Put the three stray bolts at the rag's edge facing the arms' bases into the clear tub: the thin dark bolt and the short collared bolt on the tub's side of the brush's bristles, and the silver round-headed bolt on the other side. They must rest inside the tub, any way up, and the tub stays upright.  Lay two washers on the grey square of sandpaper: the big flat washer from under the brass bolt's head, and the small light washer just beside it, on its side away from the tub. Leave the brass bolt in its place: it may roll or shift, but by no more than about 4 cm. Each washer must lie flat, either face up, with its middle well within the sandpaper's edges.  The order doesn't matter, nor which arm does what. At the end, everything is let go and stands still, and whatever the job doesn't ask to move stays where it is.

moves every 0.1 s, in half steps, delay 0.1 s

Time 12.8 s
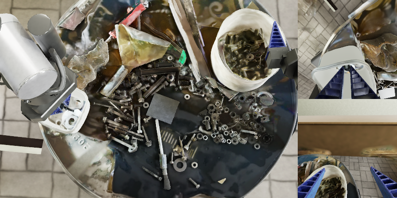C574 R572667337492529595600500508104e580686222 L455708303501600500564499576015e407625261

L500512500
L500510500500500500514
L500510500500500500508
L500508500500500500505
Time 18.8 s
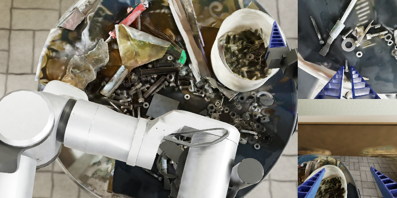C574 R572667337492529595600500508104e580686222 L526713264501600500571499571011e460635277

L500502498500500500495
hold
hold
hold
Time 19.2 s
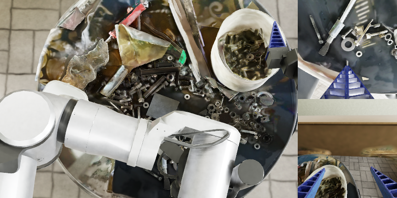C574 R572667337492529595600500508104e580686222 L526714264501600501571499570003e460635277

L498494498
L498488500
L498468502
L498452506
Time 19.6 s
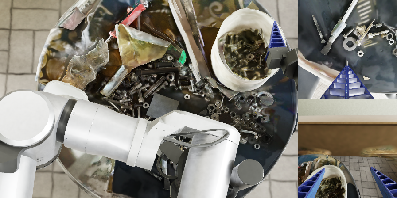C574 R572667337492529595600500508104e580686222 L526712264501600500571500571003e459634277

L494448508
L489450511
L491462511
L496474506
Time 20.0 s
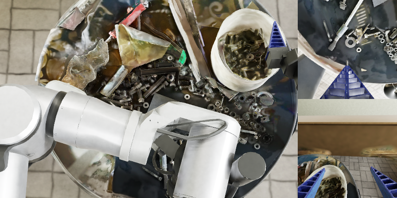C574 R572667337492529595600500508104e580686222 L524703265501600500571500571003e458630278

L498488502
L500494504
L500496504
L502496502
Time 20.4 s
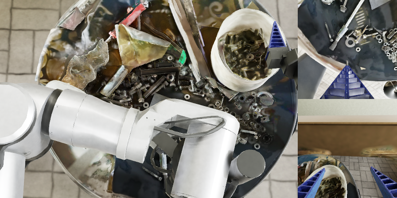C574 R572667337492529595600500508104e580686222 L523701265501600500571499571003e457628278

L502496502
L502496502
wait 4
L492498504
L485496509
L465492518498498500497
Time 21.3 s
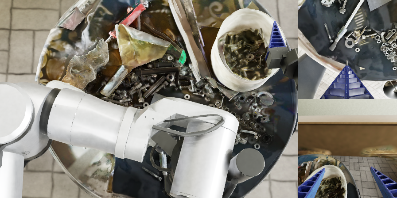C574 R572667337492529595600500508104e580686222 L523700266501600501571499570003e455628278

L449490523498496500498
L442488530
L440486530500496500498
L444486527
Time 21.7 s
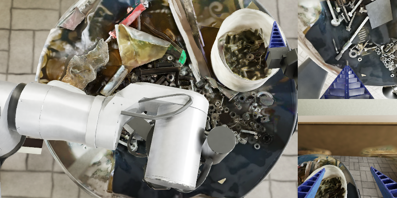C574 R572667337492529595600500508104e580686222 L512698272501600500569499572003e445626278

L444488527
L442488530500496500498
L442488530
L442488528498496500498e447478483
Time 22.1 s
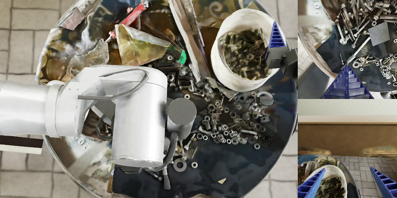C574 R572667337492529595600500508104e580686222 L502695278501600501568499573003e434624276

L438488530e449478481
L442486533500496500497
L444486531500494500498
L440488532
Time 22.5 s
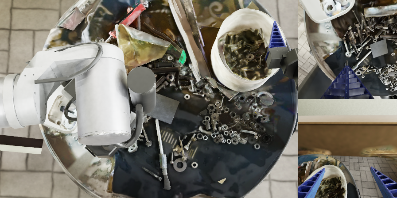C574 R572667337492529595600500508104e580686222 L488692285501600500566499575003e422620271

L440488530500496500497
L440492532500494500498
L438494532
L438494532500494500498
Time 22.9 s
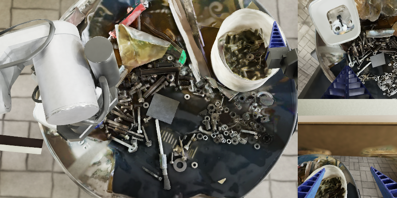C574 R572667337492529595600500508104e580686222 L477689291501600500565499576003e415618267

L440504532500494500498
L440514532498494500498
L444516529498494500498
L463540518
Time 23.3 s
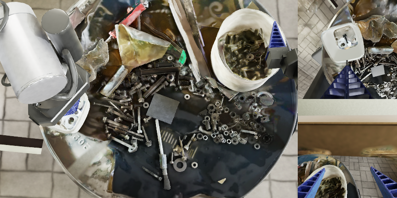C574 R572667337492529595600500508104e580686222 L463690298501600500563500578003e408618262

L481558509
L488558501
L494546500
L498540498
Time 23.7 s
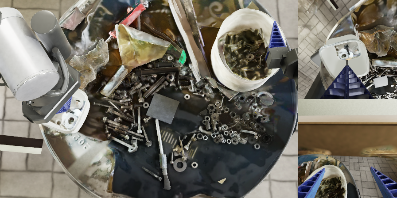C574 R572667337492529595600500508104e580686222 L459699301501600500562499579003e407621261

L498532498
L498526500
L500522500
L500516498
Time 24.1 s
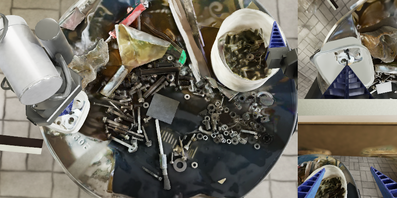C574 R572667337492529595600500508104e580686222 L459705301501600500561500579003e407623261

L500512498
L500514500
L500516500
L498514498
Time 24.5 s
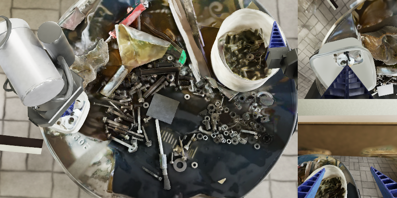C574 R572667337492529595600500508104e580686222 L459707301501600500562500579003e407624262

L498512498500500500514
L500512498500500500514
L500508498500500500510
L500504500
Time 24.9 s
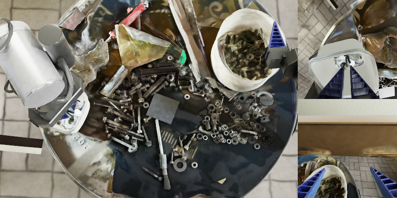C574 R572667337492529595600500508104e580686222 L459709301501600500561499579015e407625262

hold
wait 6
L500492500
L500482500
L500454500
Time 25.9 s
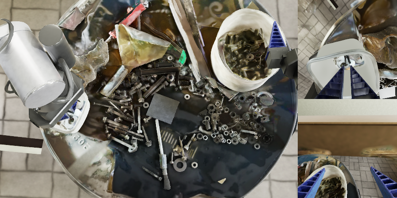C574 R572667337492529595600500508104e580686222 L459709300501600500561500579015e407625262

L500430500
L514412495
L527404486
L544440473502498500500
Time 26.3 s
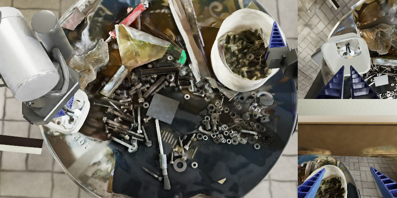C574 R572667337492529595600500508104e580686222 L460694299501600499561500579015e407620261

L556480465502494500500
L560498456
L535498476
L533508476500500500500
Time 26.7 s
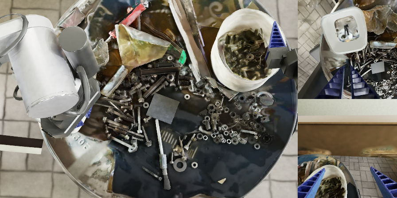C574 R572667337492529595600500508104e580686222 L470690292501600500559500581015e411618264

L546520467500494500500
L558524459
L533512476
L533514476500500500500
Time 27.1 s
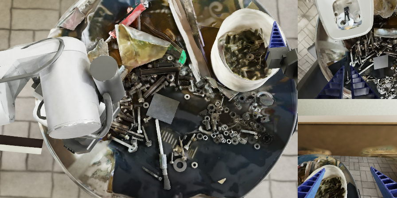C574 R572667337492529595600500508104e580686222 L479693286501600499557500582015e415620267

L544524471502496502500
L554532461500498500500
L531518476
L531518476500498500500
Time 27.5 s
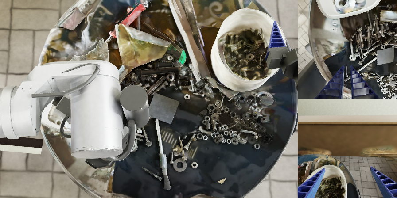C574 R572667337492529595600500508104e580686222 L488698280501600500555500584015e421623271

L542526469
L546526463500498500500
L531516478
L525514482e524522507
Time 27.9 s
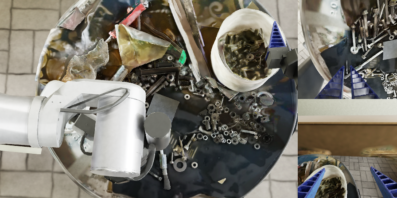C574 R572667337492529595600500508104e580686222 L495703275501600500553500585015e428627274

L523514485e524522507
L521512483498498500500
L515508487
L512508491
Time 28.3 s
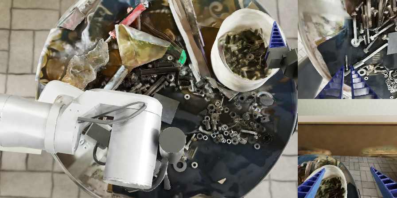C574 R572667337492529595600500508104e580686222 L500706271501600500552500585015e432630275

L510506493
L506504496
L504502498
L506504496
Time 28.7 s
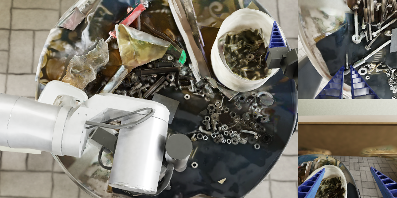C574 R572667337492529595600500508104e580686222 L502707270501600500552500585015e434631275

L508504496
L508504496500498500500
L506502498
hold
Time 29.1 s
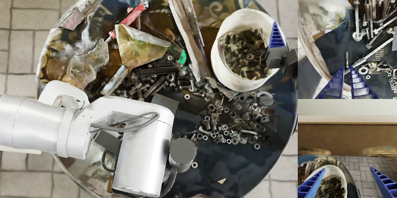C574 R572667337492529595600500508104e580686222 L503708269501600500552500586015e436632276

hold
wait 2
L500508500
L500516500500502500500
L500524498500504500500
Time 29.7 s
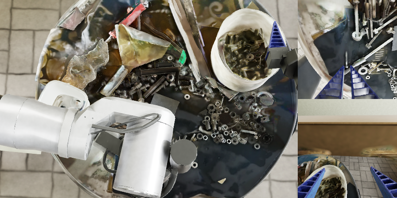C574 R572667337492529595600500508104e580686222 L504709269501600500551499586015e436632276

L500526498500504500500
L500522498
L500518498
L500512498
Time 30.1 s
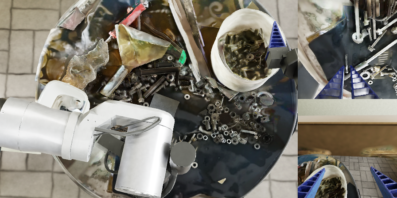C574 R572667337492529595600500508104e580686222 L504713269501600500553499585015e436634275

L500506498
L500502500500502500484
L500502500500502500484
L500502498500500500495
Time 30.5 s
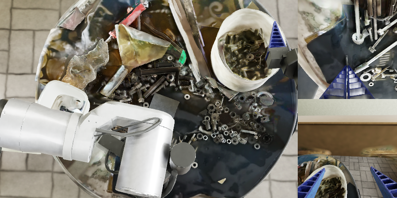C574 R572667337492529595600500508104e580686222 L504714269501600500553499585004e437635275

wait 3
L500494500
L500488498
L498470500
L494454504
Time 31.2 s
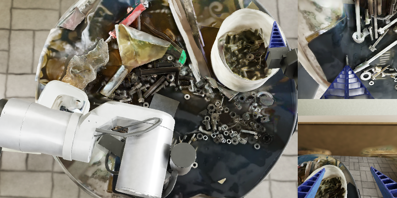C574 R572667337492529595600500508104e580686222 L504713269501600500553500585003e436634275

L493448510
L489450511
L490464509
L492478506
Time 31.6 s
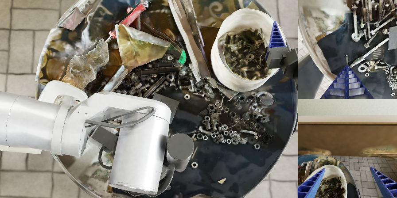C574 R572667337492529595600500508104e580686222 L502704270501600500553500585003e435629276

L496488502
L498494502
hold
hold
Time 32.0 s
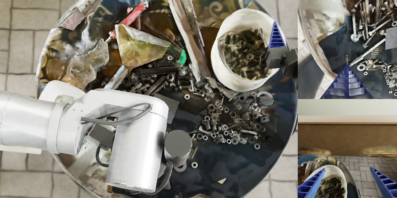C574 R572667337492529595600500508104e580686222 L502702271501600500553499585003e433628275

L492494504
L485492511
L467484524500502500498
L452478533500504500498
L444476539
